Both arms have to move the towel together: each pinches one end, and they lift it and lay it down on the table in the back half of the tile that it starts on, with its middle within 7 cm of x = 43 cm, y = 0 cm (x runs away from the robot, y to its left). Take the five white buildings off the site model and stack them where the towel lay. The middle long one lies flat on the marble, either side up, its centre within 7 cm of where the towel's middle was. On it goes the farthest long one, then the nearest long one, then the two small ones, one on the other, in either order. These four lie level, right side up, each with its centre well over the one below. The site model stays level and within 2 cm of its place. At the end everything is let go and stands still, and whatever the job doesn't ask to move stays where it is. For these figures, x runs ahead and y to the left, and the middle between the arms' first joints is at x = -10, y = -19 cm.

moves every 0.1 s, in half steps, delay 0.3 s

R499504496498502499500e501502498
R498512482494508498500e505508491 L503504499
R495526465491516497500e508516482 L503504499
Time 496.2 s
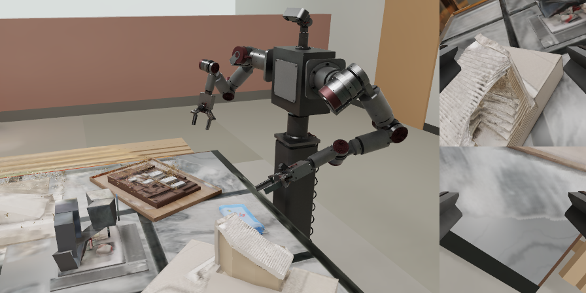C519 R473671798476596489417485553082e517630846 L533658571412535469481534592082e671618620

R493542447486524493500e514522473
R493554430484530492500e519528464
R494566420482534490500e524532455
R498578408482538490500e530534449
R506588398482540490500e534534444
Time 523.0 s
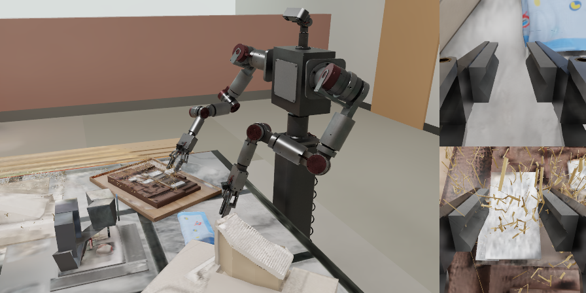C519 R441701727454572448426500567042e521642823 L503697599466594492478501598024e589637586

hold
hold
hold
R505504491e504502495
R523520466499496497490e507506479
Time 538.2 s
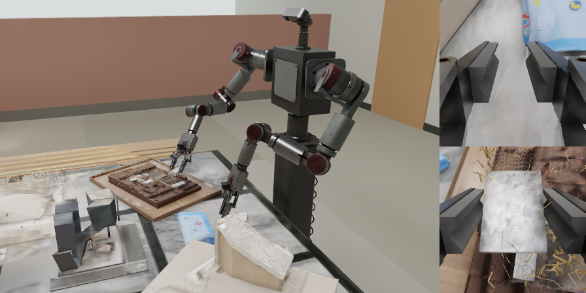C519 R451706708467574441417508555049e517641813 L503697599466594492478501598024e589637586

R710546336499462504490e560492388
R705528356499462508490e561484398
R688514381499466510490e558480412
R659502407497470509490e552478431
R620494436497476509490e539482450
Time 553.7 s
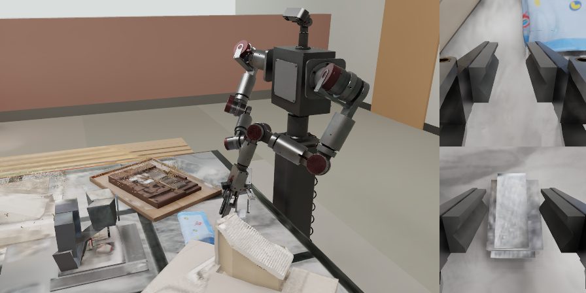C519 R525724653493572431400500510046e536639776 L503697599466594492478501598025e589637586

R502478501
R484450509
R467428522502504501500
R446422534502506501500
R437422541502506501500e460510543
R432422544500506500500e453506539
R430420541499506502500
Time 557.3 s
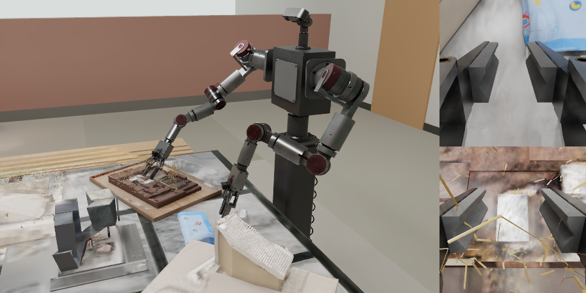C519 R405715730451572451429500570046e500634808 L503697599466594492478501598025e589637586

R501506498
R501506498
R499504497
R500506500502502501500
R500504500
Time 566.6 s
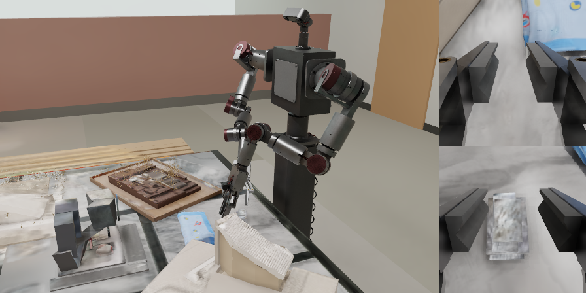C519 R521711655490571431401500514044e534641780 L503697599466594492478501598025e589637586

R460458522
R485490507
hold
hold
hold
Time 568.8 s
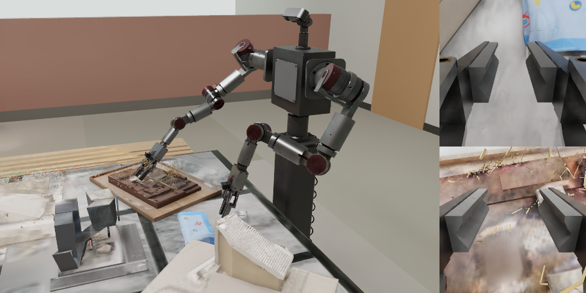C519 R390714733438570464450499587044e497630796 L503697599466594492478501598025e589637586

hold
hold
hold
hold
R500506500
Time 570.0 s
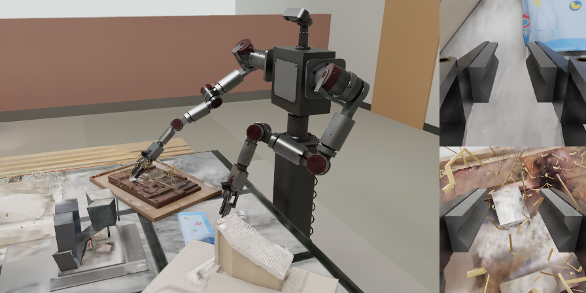C519 R387716737436569466453500588044e495628796 L503697599466594492478501598025e589637586

R500506500
R501504498
R501504498
R498504499
R498504499
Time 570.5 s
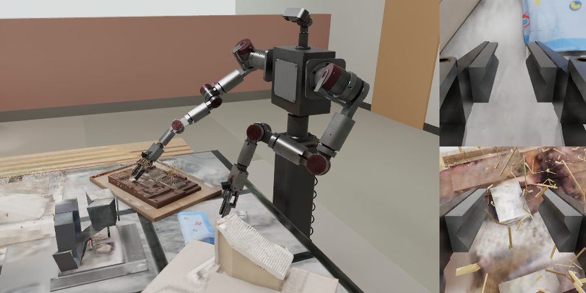C519 R387717737436569466453500588044e494627794 L503697599466594492478501598025e589637586

R499502497
R501504498
R500504500
R501504498
R501504498
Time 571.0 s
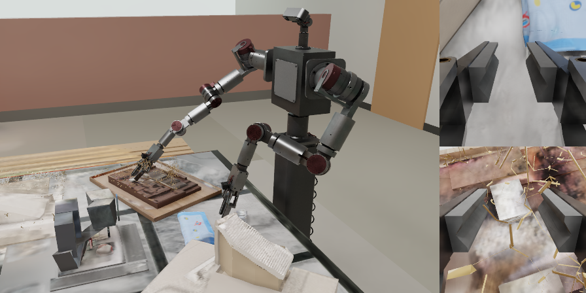C519 R387719737436569466453500588044e494626792 L503697599466594492478501598025e589637586

R499504497498498499500
hold
hold
hold
hold
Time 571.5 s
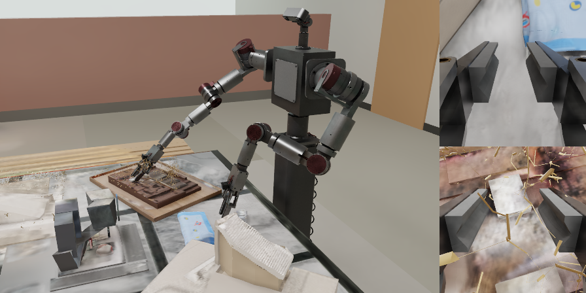C519 R387720737437569465452500588044e494626790 L503697599466594492478501598025e589637586

hold
hold
R500500500500500500471
R500500500500500500471
R500500500500500500481
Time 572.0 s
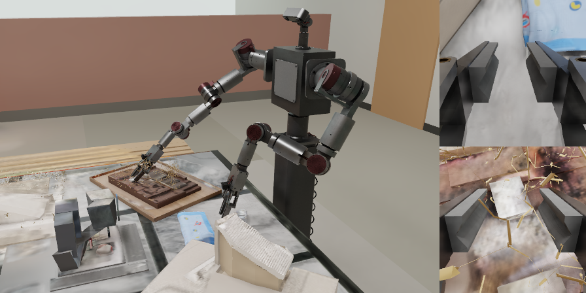C519 R387720737437569465452501588044e494625789 L503697599466594492478501598025e589637586

R502500501500500500485
R502500501500500500485
R501502503502500501485
R500498500
R500494500
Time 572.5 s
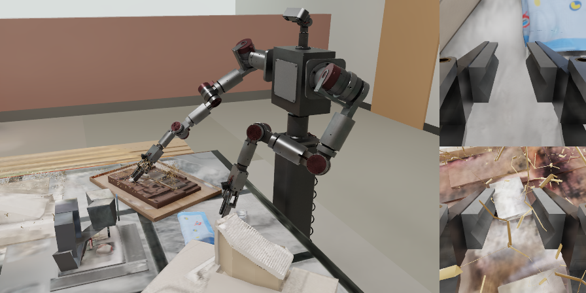C519 R387719737436569465452501588031e494625789 L503697599466594492478501598025e589637586

R501488503
R499480504
R511458500
R523436493504498501490
R538428494508494503490
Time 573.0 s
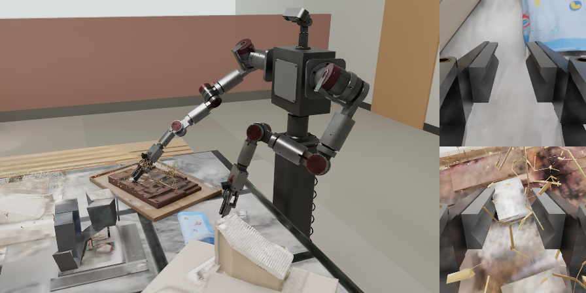C519 R388717735437569464452502588031e495628794 L503697599466594492478501598025e589637586

R543428492507494505490
R547432487
R546430484501498503490
R544426484
R542424483501500503490
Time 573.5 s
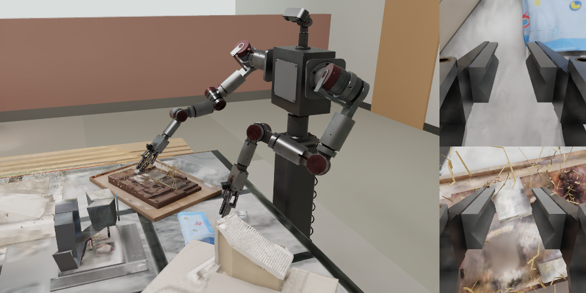C519 R399700729439570462449501586032e501634803 L503697599466594492478501598025e589637586

R518454496
R495482509
R486494516499506502490
R486492516499506504490
R487492514501506504490
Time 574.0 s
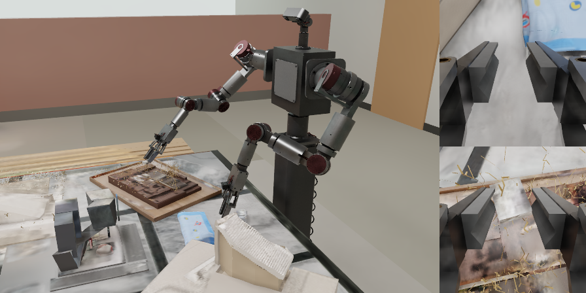C519 R409688723441570460445501583032e505636805 L503697599466594492478501598025e589637586

R490496509
R494498504
R497498503
hold
hold
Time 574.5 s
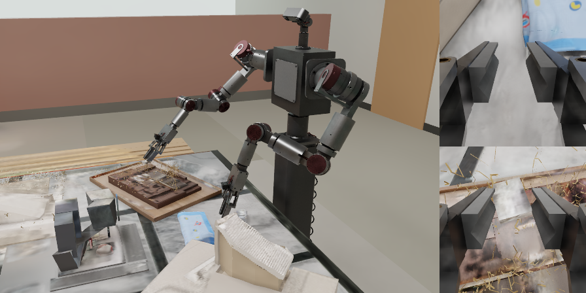C519 R408688725439569462447500585032e506636805 L503697599466594492478501598025e589637586

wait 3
R521518482501498498490e507504492
R580564435504490495490e529514472
R662614375510478491490e561524447
R743638326510466491490e590528425
R666582382504476495490e561516452
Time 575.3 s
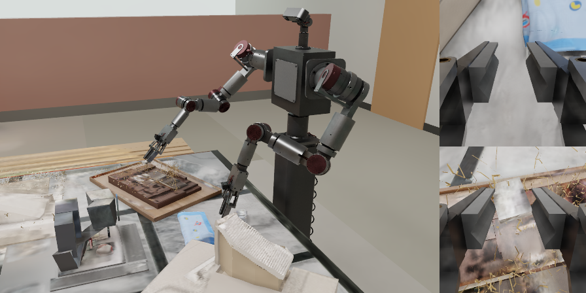C519 R413692720440570461445500584032e509638802 L503697599466594492478501598025e589637586

R701568373503470497490e573512449
R785568333500456500490e602508432
R717540377498466499490e577504450
R714512390496468501490e575496456
R758498374492460504490e590490449
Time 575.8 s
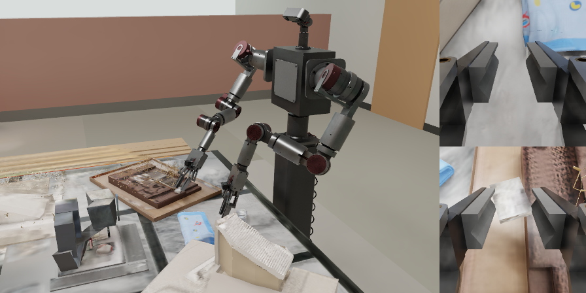C519 R469717682456574450424498565031e526641789 L503697599466594492478501598025e589637586

R689490409493470502490e563490465
R641480437491478501490e547490476
R612484452493482502490e538492483
R569486471496490501490e523494489
R517494493
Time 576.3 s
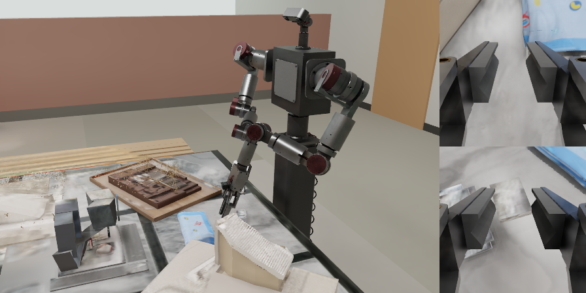C519 R515719660468571437410499544031e544641779 L503697599466594492478501598025e589637586

hold
hold
hold
R500506500
R500510500
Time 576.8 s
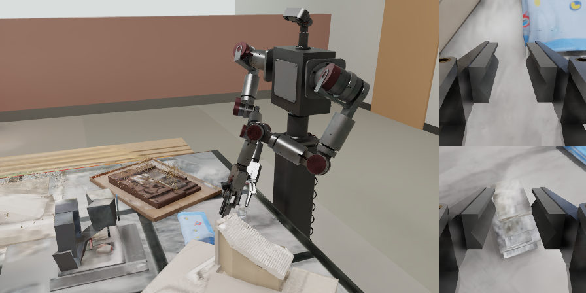C519 R525716655471569434408500540031e547640777 L503697599466594492478501598025e589637586

R500510500
R500508500
R500508500e484500497
R501506498e482500496
R499504497
R498504499
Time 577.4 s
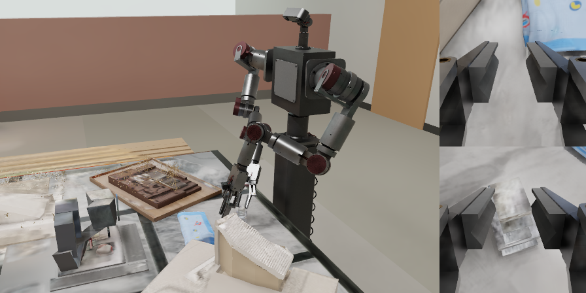C519 R526719656472569434408501540031e547640777 L503697599466594492478501598025e589637586

R498504499
R500504500
R500506500
R500506500
R500504500e487498495
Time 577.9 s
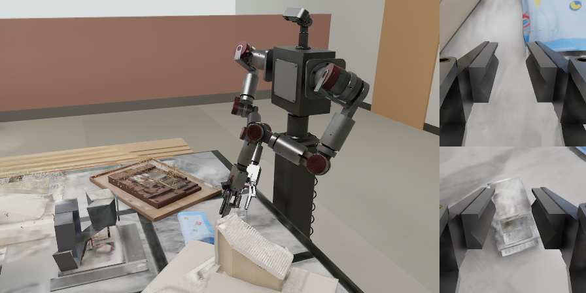C519 R525720656471569434408500540031e545640776 L503697599466594492478501598025e589637586

R501504498e485498495
R497504497
R498504499
R500504500
R500504500
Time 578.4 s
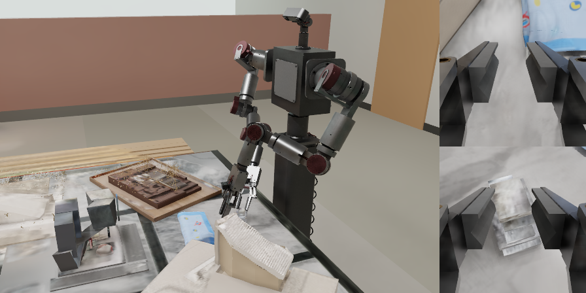C519 R525722656471569434408500540031e543639775 L503697599466594492478501598025e589637586

hold
hold
hold
hold
hold
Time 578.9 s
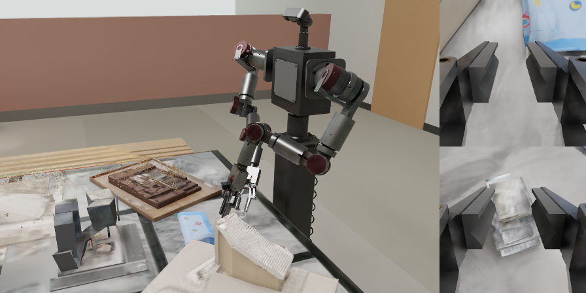C519 R525722655471569434408500540031e543639775 L503697599466594492478501598025e589637586

R502502501502498501514
R500500500502498501512
R500500500500500500509
hold
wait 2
R500488500
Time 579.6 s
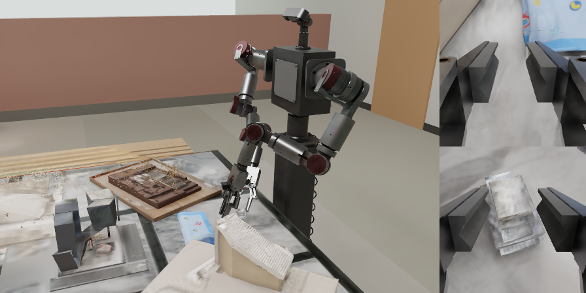C519 R525722656471569434408500539042e543639775 L503697599466594492478501598025e589637586

R500476500
R490448516
R480428533
R466424554
R460424565
R457424568e450514559
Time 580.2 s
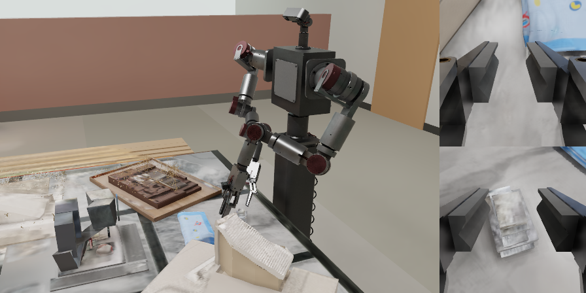C519 R523712658472569434408499538042e540641780 L503697599466594492478501598025e589637586

R457422568e449508550
R456420565
R456420565
R474454539
R490488511
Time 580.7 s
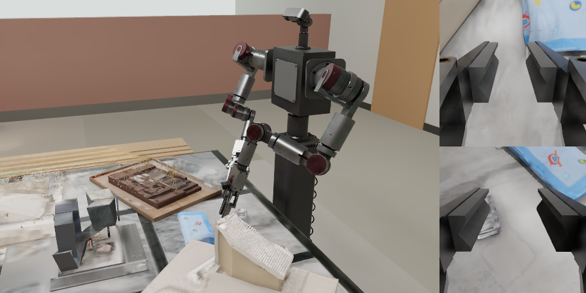C519 R514690674472569434408499539042e531645793 L503697599466594492478501598025e589637586

hold
hold
hold
hold
hold
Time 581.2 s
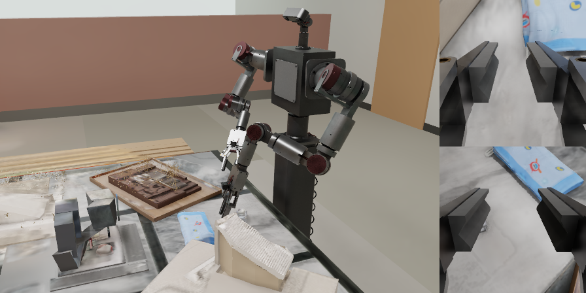C519 R510684679471569434408499539042e527645797 L503697599466594492478501598025e589637586

hold
hold
hold
hold
hold
